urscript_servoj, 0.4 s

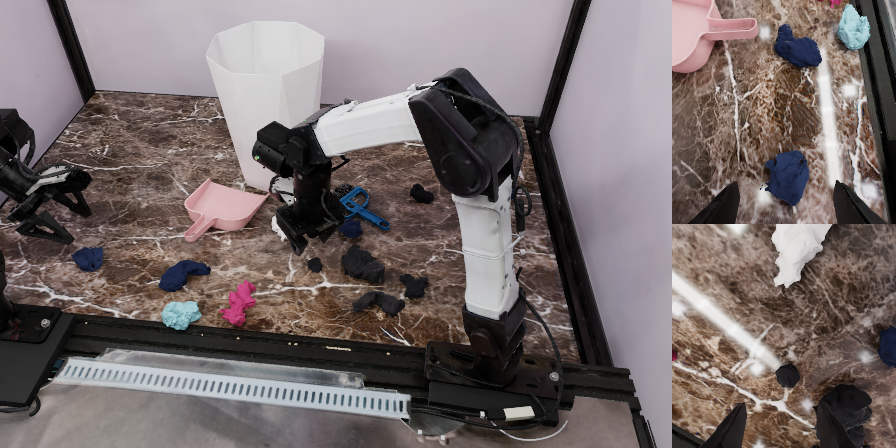R joints 63 107 75 -52 4 15, 193 -92 64, 11 8 -99, 69 -72 2, 50. L joints 7 71 39 -64 37 99, 164 316 90, -1 -61 -79, -100 1 1, 64. Camera -486 -221 767, 72 9 -69, 12 -99 0
servoj([1.0964, 1.8592, 1.3058, -0.9010, 0.0673, 0.2679]) # right
rq_move(121) # right
servoj([0.1290, 1.2396, 0.6786, -1.1087, 0.6405, 1.7323]) # left
rq_move(83) # left

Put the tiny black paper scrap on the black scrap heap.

servoj([1.0551, 2.0002, 1.3707, -0.9533, 0.0166, 0.1289]) # right
rq_move(124) # right
rq_move(84) # left
